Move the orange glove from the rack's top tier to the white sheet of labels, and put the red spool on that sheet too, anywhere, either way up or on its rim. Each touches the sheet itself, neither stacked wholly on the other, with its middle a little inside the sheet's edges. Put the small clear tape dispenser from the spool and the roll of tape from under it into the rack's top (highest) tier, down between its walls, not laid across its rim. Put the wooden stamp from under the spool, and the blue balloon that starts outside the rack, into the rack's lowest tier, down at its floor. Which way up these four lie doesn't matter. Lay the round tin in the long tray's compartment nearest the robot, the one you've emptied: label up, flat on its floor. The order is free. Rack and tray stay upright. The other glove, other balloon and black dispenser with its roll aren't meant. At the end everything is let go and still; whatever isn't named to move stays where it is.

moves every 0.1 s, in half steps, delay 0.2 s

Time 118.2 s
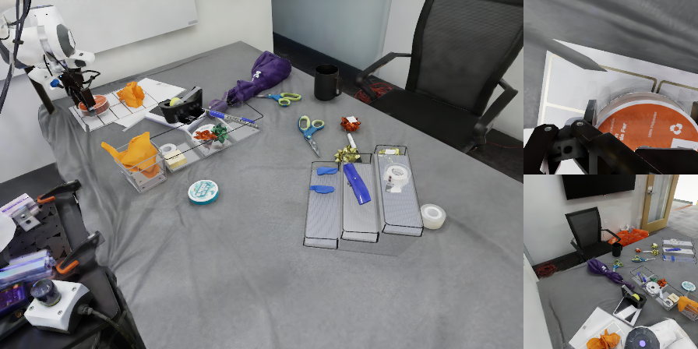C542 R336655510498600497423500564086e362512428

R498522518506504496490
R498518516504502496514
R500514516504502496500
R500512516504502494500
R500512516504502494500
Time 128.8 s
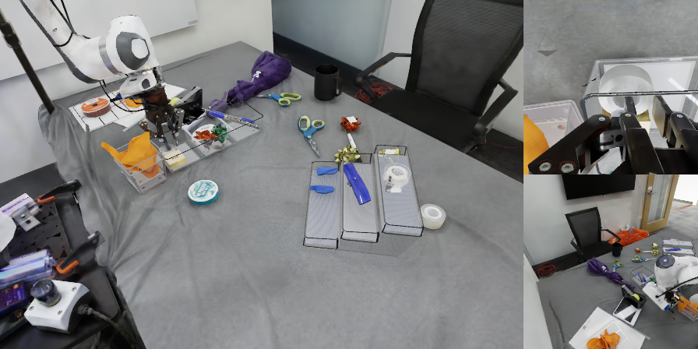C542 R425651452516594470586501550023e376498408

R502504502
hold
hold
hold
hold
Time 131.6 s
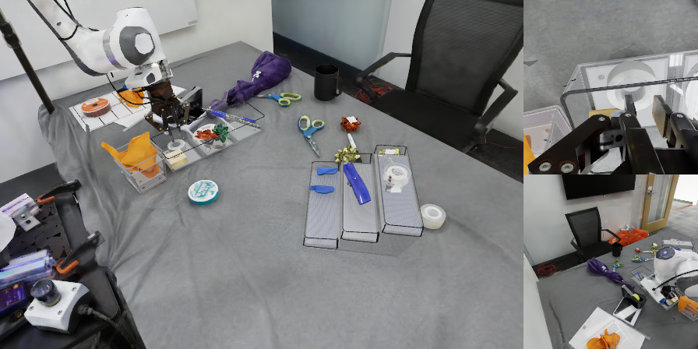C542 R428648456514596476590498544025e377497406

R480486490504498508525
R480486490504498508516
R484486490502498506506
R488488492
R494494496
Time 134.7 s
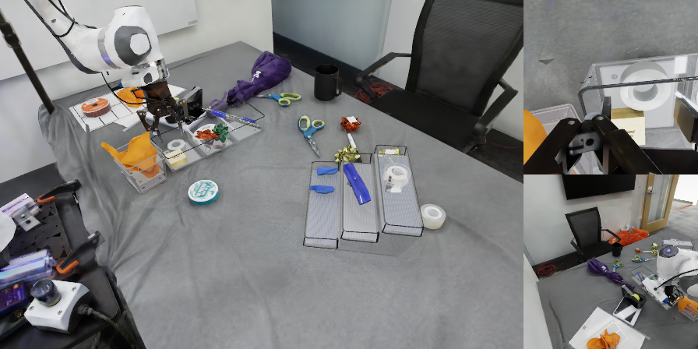C542 R425647455510597478589501545062e377495404

R514522500500490498500
R512522498500492498500
R510520498500492498500
R510520496500492498500
R510516498500492498500
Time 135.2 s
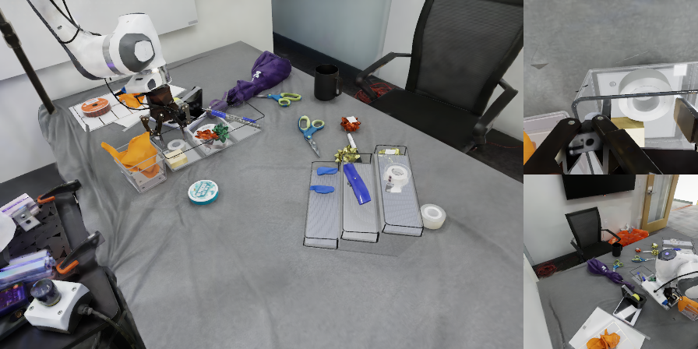C542 R426652455510597478589502546062e379498406

R508512496502494498500
R508510496502494498500
R506506496502494496500
R506504498500494498500
R504502498500494498500
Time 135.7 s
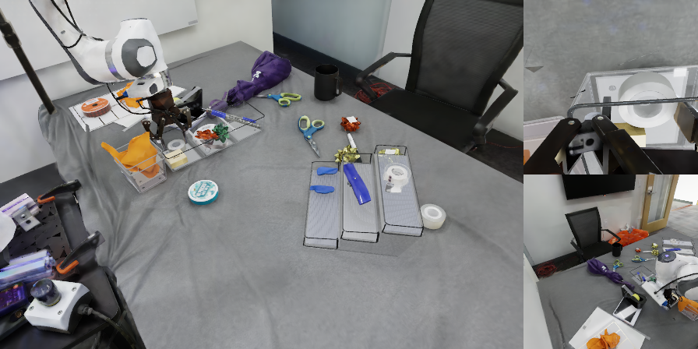C542 R426654454510597478588502547062e380499407

R504500498500494498500
R504500498500494498500
R504500498500494498500
hold
hold
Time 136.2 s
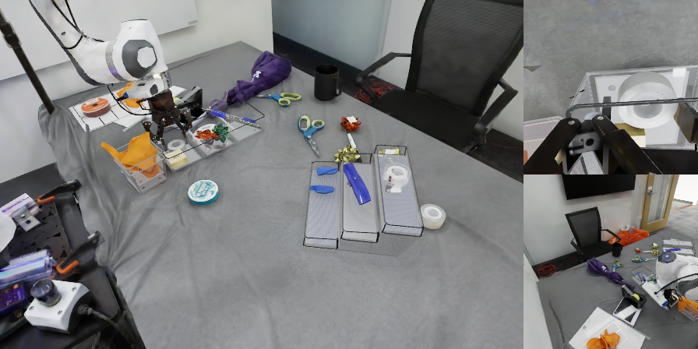C542 R426654454510597478588502547061e380499407

hold
hold
hold
hold
R498500498500500500460
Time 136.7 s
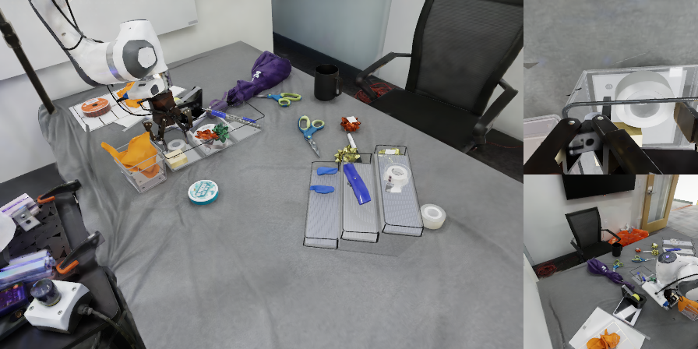C542 R427654454511597478587501549061e380500407

R498500498500500500460
R498500498500500500460
R498500498500500500460
R498500498500500500460
R498500498500500500460
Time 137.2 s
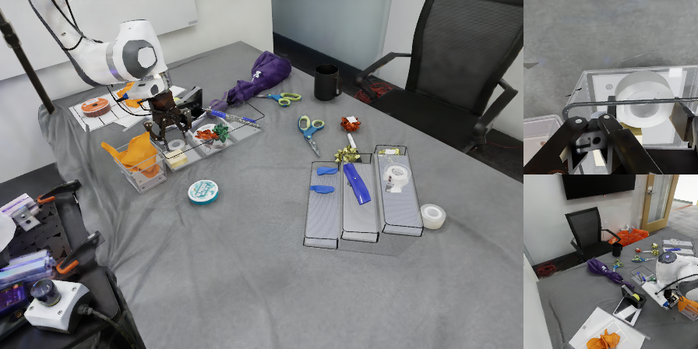C542 R427654454511597479587501549053e380499407

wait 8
R498482496
R500466496
R500432496
R502398498
R502358494
R498334492
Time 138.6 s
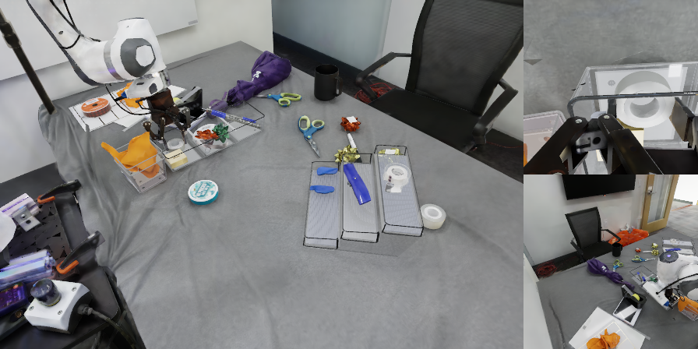C542 R427652454512597479587500550053e378497405

R510338480500498502490
R525354466502494502490
R545396453502490504490
R559432445500486504490
R565458445500486504490
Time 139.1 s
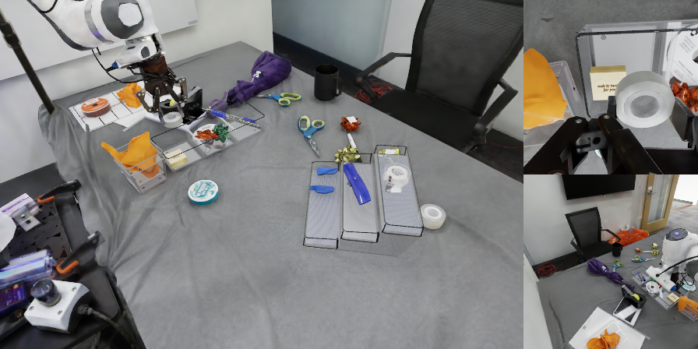C542 R432625451515597480585498553053e370486393

R571474447500484502490
R577482451500484502490
R581486455502482500490
R587486457502482498490
R593488457502480496490
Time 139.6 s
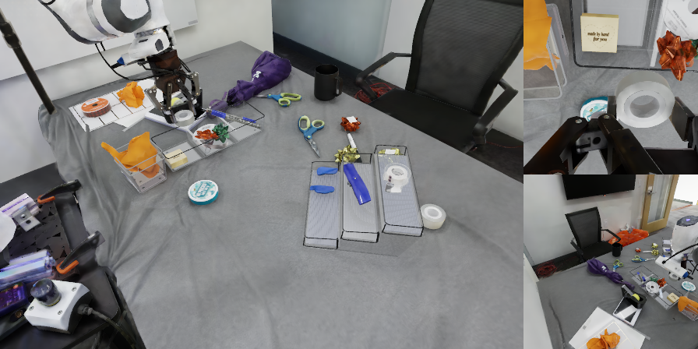C542 R443621441516597480580499560053e370483387

R595488459502480496490
R597492461502480496490
R601494461500480496490
R603494464500480496490
R605496464500480496490
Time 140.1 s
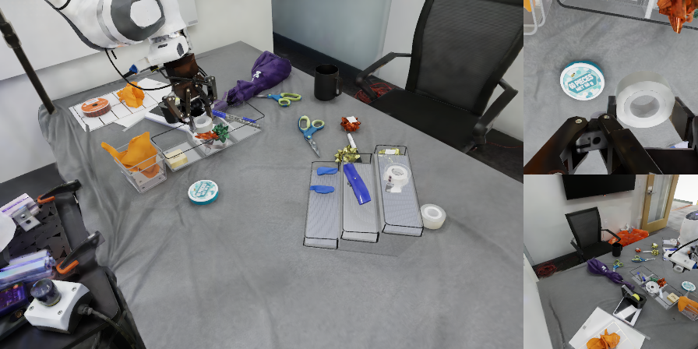C542 R459620429519597484572497570053e374483384

R609496464500480496490
R609496464498482496490
R609496462498482496490
R611496464498480496490
R609498464500480496490
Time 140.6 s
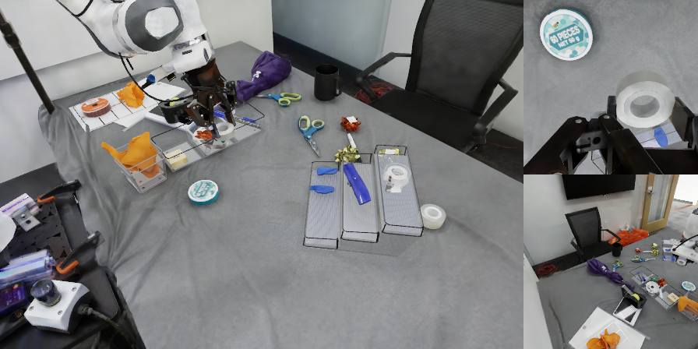C542 R474619420523596486563497577053e379485382

R611498462500480496490
R611498462500482496490
R609498464500482496490
R609500466500482496490
R609500466502482496490
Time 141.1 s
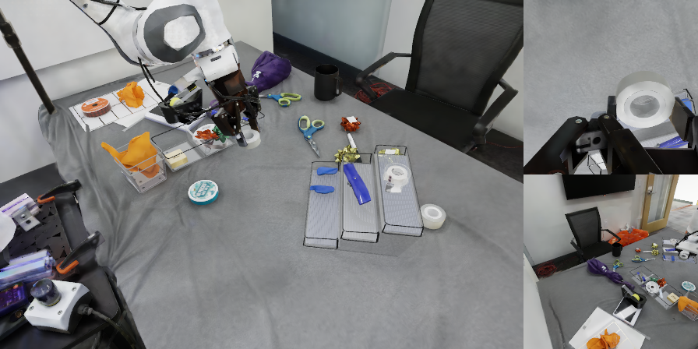C542 R490619410528595487553496585053e386489380

R606500468502484498490
R608500468502484498490
R608500468502484498490
R608500470502482496490
R610502468504482496490
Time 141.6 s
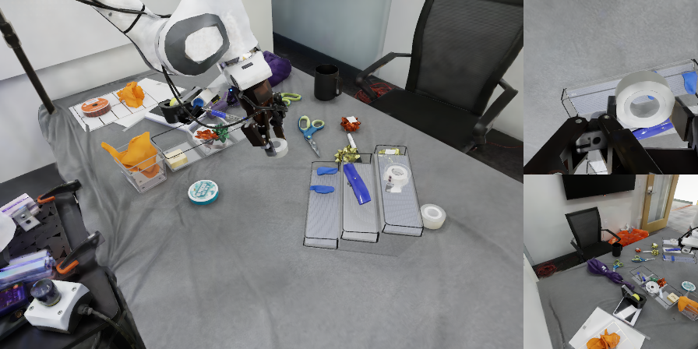C542 R504619401531594488544497590053e392493377

R610502468504482496490
R611502466504484496490
R611502466502484496490
R613504466502482496490
R611504466502482496490
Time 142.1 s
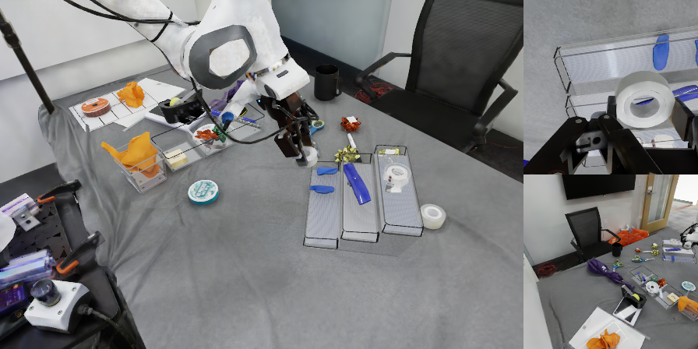C542 R519618392534593491533497594053e400499373

R611506464502484496490
R611506462502484496490
R611506462502484496490
R611506460502484498490
R609508458502484498490
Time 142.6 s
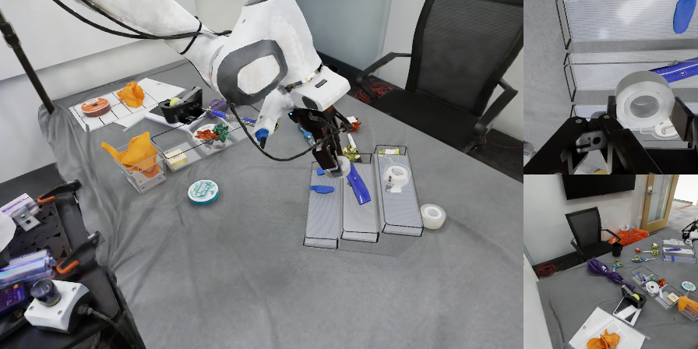C542 R537619382539592493521499598053e409509367

R609506458504484498490
R605508460504486498490
R595508465504488498490
R584506471504490498490
R572506477506492500490
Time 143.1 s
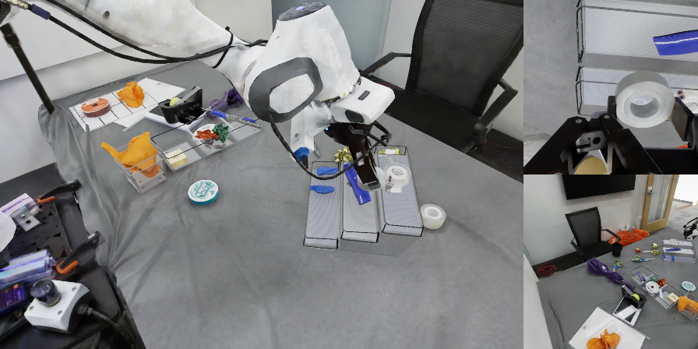C542 R550620374542591495511501599053e415519362

R562504481506494500490
R552502483506496500490
R540500489506498500490
R532504492506498500490
R526508494508500502490
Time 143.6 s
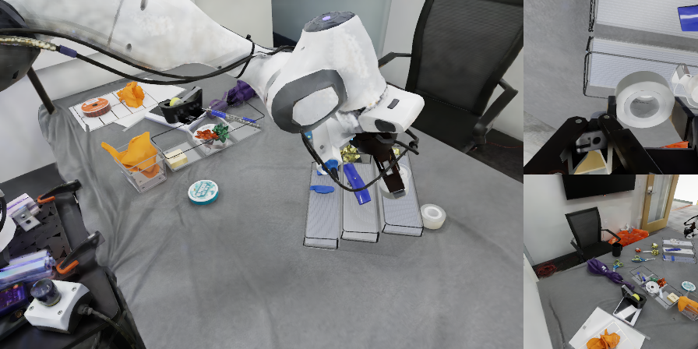C542 R560621370544590496505502600053e419529360

R522512494508500502490
R522514492508500502490
R520516490506500502490
R518510490506500502490
R516506492508500502490
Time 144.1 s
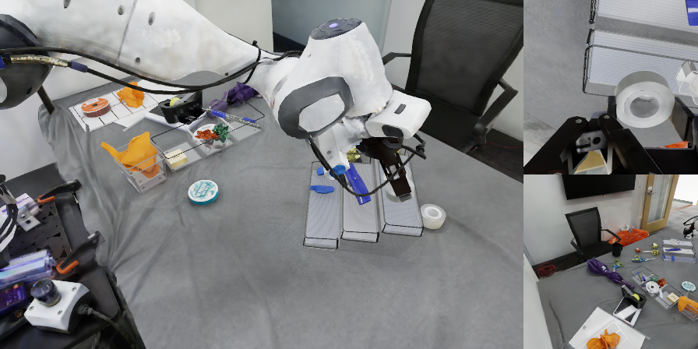C542 R562624369544590497504502600053e421534360

R514500494508502502490
R512496494508502502490
R510496494508502502490
R508496496508502504490
R508496494506502502490
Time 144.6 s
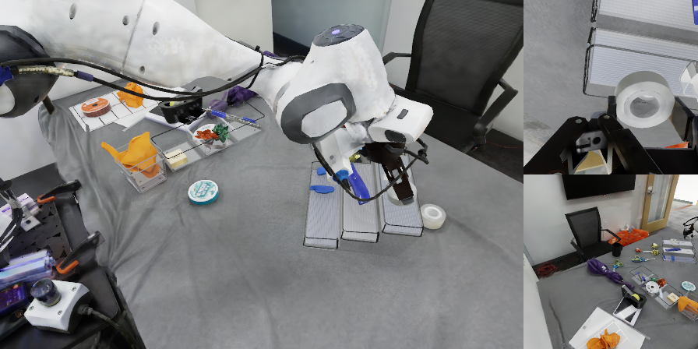C542 R563625369544590497503502600053e421537359

R508494496
R508496498
R504498502
hold
hold
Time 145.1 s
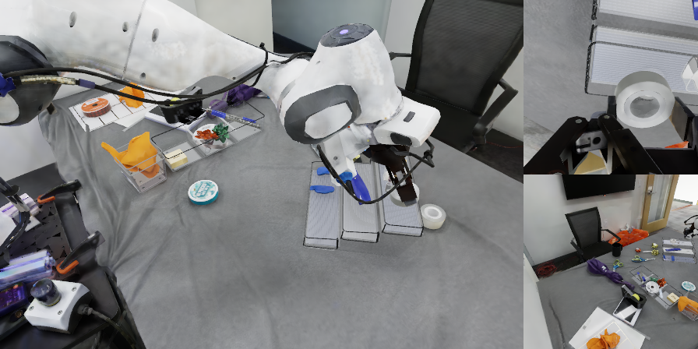C542 R565624368543590499504499600053e422539359

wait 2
R504510502
R510522502
R510532502
R510538502
R508536502
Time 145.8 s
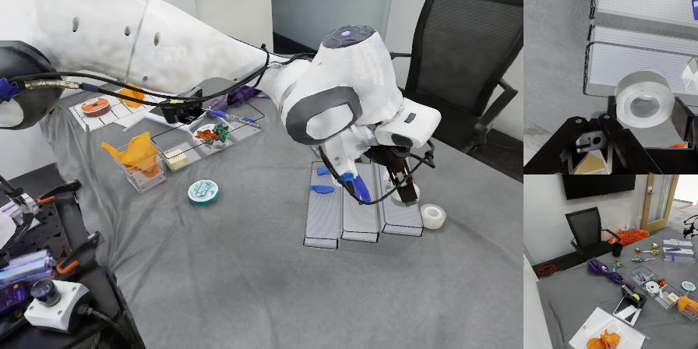C542 R565626368543590500504499600053e422541359

R508530500
R508522500
R508518500
R508516500
R506514500
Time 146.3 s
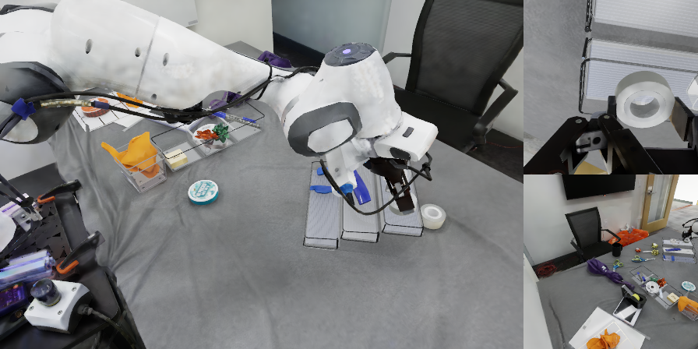C542 R565632368542591500504498600053e423546359

R506512500
R506512500
R506508498
R506506498
R506502498498500496515
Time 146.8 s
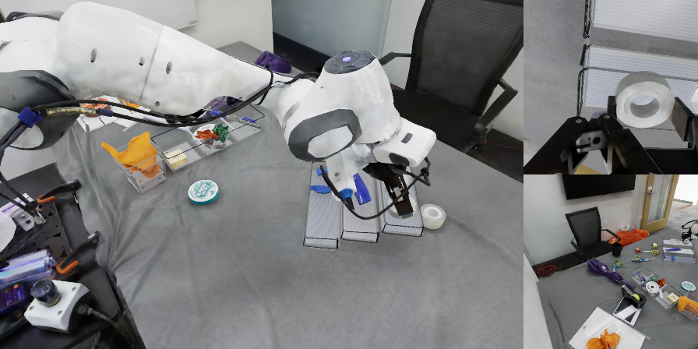C542 R565635369542591500504498600053e423549360

R506502500498500498515
R504502500498500498515
R504502500498500498509
hold
hold
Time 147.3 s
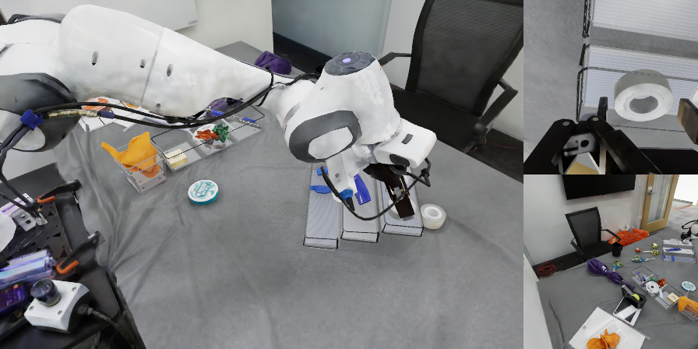C542 R566635369542591500504498600068e423550360

hold
hold
hold
hold
hold
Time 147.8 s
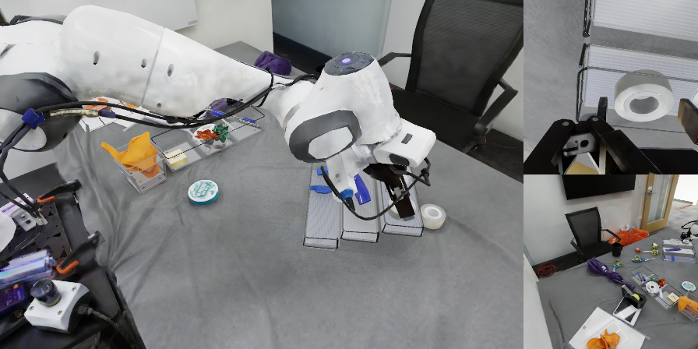C542 R566635368543590499504499600068e423550360

hold
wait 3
R486484500
R472466500
R458438501
R444412503500498504500
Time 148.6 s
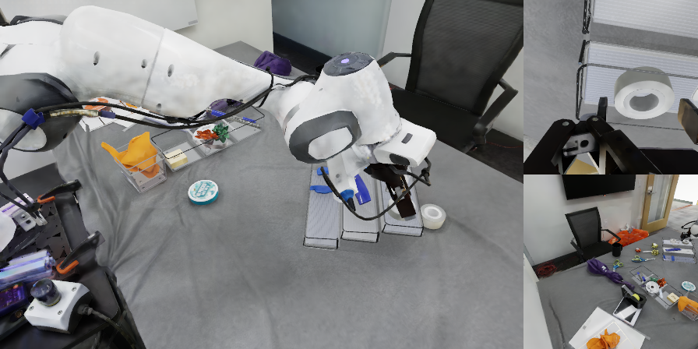C542 R567634369544590499504499600068e423549360

R420422517496494510460
R398444530494488514460
R383470542492484516460
R373490548490480516460
R371498552488478514460
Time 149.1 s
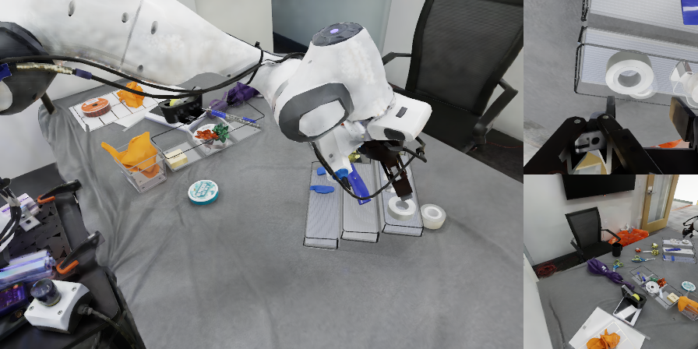C542 R562624372544590500500500600049e420534360

R371498552488476514465
R371494554488474514476
R373490552488474512486
R375488552488474512500
R375488552488474512500
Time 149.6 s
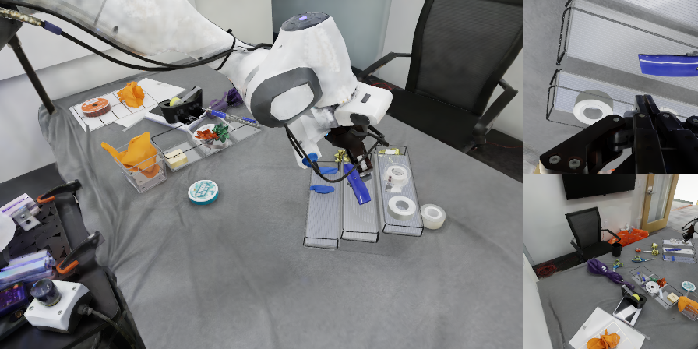C542 R544625383537593501488504599000e415519362

R375488552488472512500
R379488550488472510500
R379488550488472510500
R379488550488472510500
R381488550488472510500
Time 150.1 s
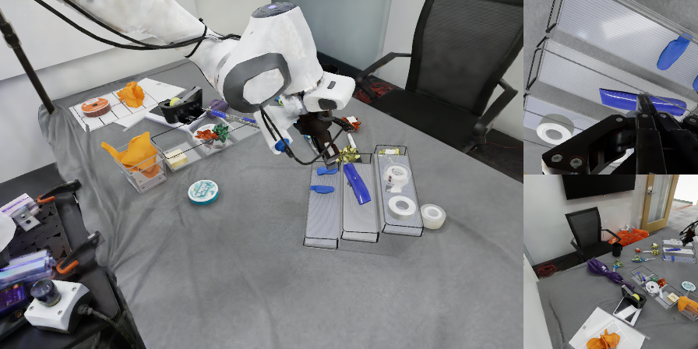C542 R528625393531595501475508596000e409509364

R383486550490472510500
R383486548490470508500
R385486546490470508500
R385486546488470508500
R385488546490472508500
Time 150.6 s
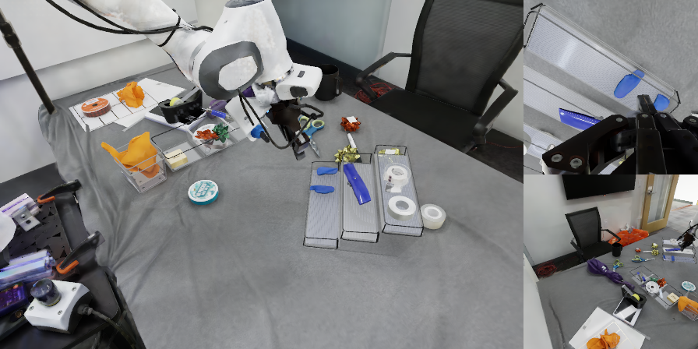C542 R512626403526597502461509592000e403502367

R385488546490472508500
R385488546490472508500
R385486544488470508500
R387486542488470508500
R387486540488470508500
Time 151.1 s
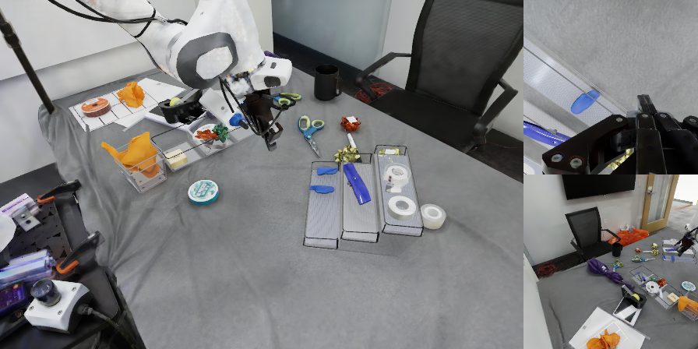C542 R496627414520598502449509585000e398496369

R387486538488470508500
R387486536488470508500
R387488536488470508500
R387488534488470510500
R389490534488472510500
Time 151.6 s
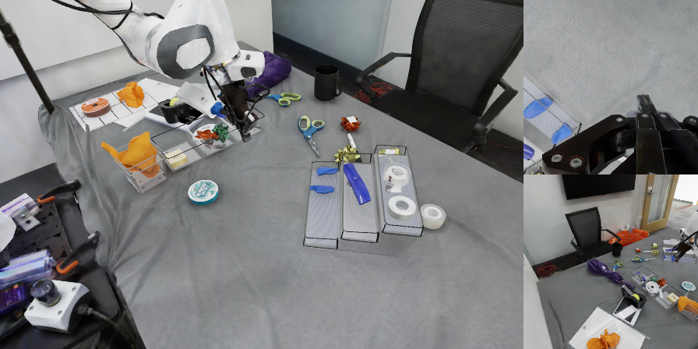C542 R480627425515599503436508577000e393492372

R391492534490472508500
R391492536490472508500
R391494534490472508500
R391494534492472508500
R393496534492470508500
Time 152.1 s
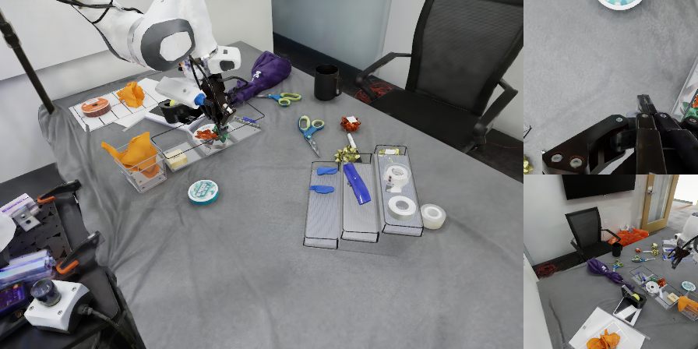C542 R466628433510599503426506568000e390490374

R396496532492472508500
R396500532492472508500
R396502532492472510500
R400502531492474508500
R422498517494478506500
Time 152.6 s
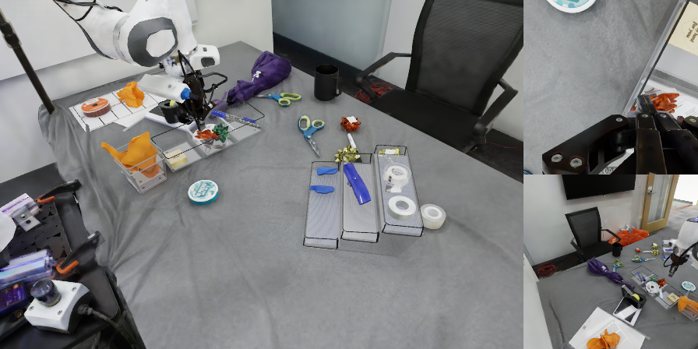C542 R449631444504600503416502555000e388489377

R440510509494482504500
R454520499494486504500
R460526499494488502500
R466530499494488502500
R472528500496488500500
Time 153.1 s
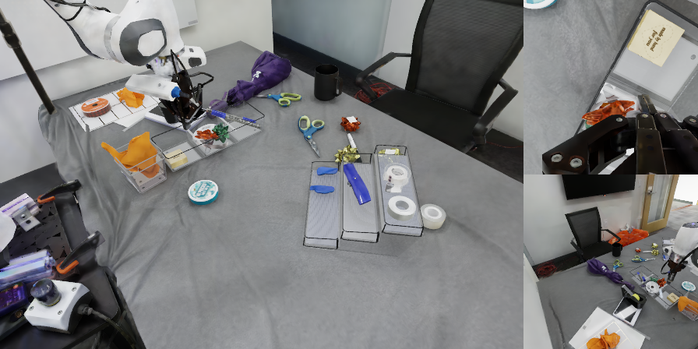C542 R439634449500600502413500549000e387490379

R478522502496490498500
R482518502498490498500
R484516502498492496500
R488510502498492496500
R490512500498492496500
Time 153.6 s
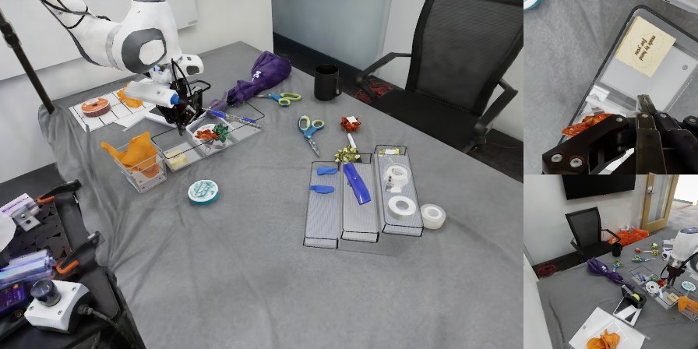C542 R436639449498600501411498546000e389492381

R492512500498494496500
R492508500498494496500
R494504500498496496500
R494500502496496496500
R494496502496496496500
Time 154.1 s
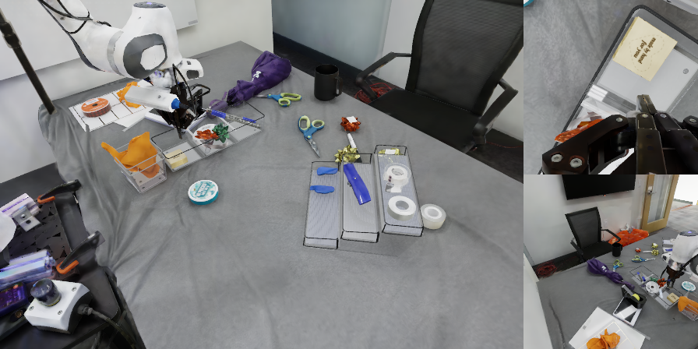C542 R435641449498600501411498545000e391493382

R496496502496496496500
R496496502496496496500
R496496500
R496496498
R498496498
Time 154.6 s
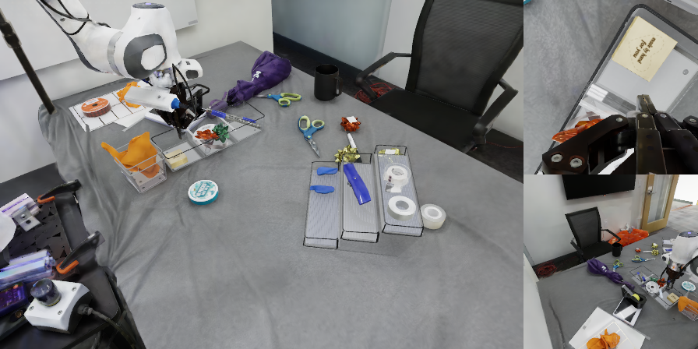C542 R435642450499600500410499543000e391493382

R498496496
R498496496
R498496496
R498496496
R500496498
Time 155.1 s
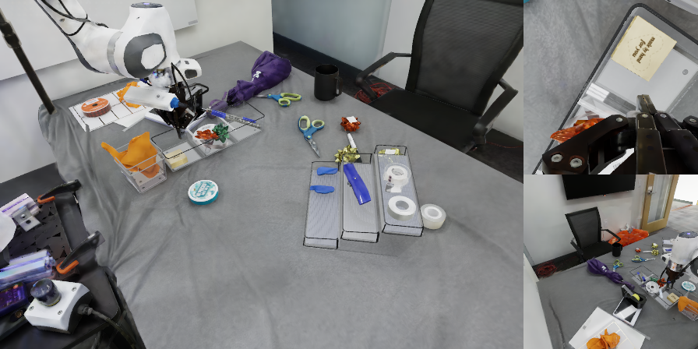C542 R435642450500600500410500543000e391493382

R500496498
R500496500
hold
hold
hold
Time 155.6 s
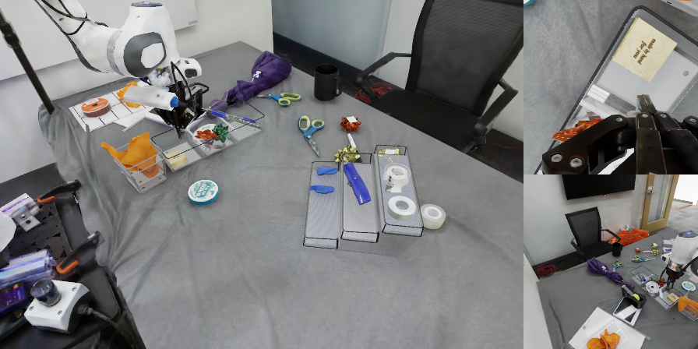C542 R435641449500600499410500543000e391493382

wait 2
R500520500
R502538500
R504540500
R504550502
R508550508
R510544512
R510542514506500498500
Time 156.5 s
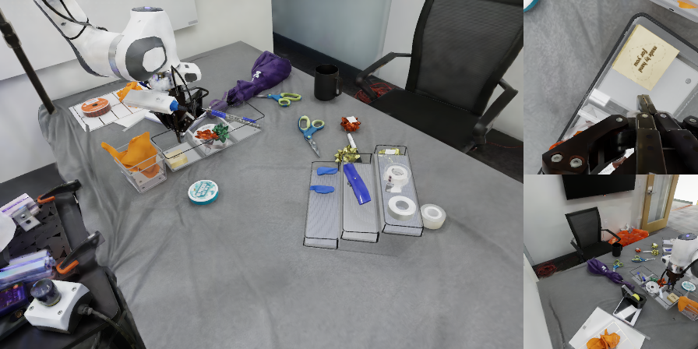C542 R434645448499600497410501543000e392494383

R510540514506500498500
R508538512
R508534512
R504532510
R500530506
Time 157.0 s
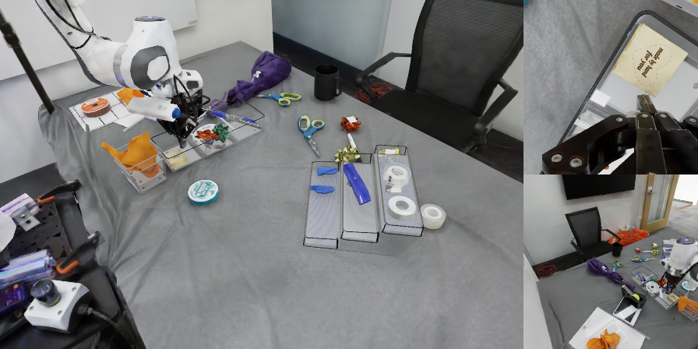C542 R434649448500600498410501543000e394497385

R500528506
R500524506
R500520506
R500520504
R500520504
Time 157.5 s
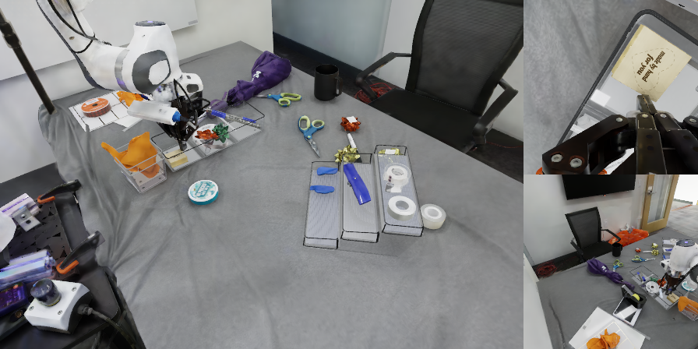C542 R434651448500600498410501543000e395498386

R500520504
R498518502
R498514500
R498508500
hold
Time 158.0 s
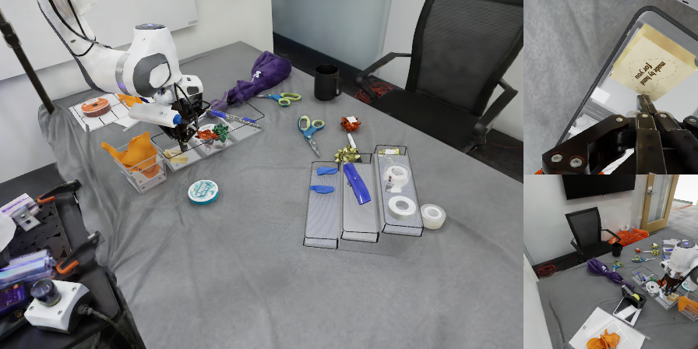C542 R434653448500600499410500543000e396499386

R502496504
R504494504
R504494502
R504494502
R504494500
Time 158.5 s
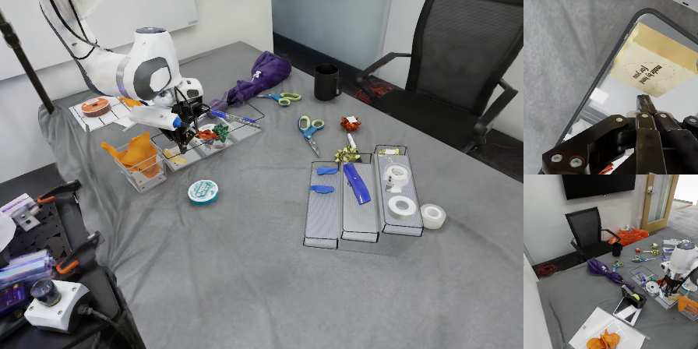C542 R433654449500600500410500543000e397500387

R502496500
R500496498
R500496498
R498496498
R498496498500500500540
R498496498500500500540
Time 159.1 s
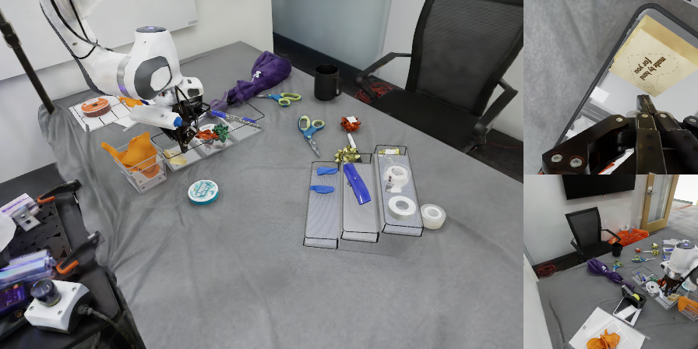C542 R434654449500600500410500543000e397500387

R498498498500500500540
R498498496500500500540
R496500496498500500540
R496500496498500502530
R496500496498500502520
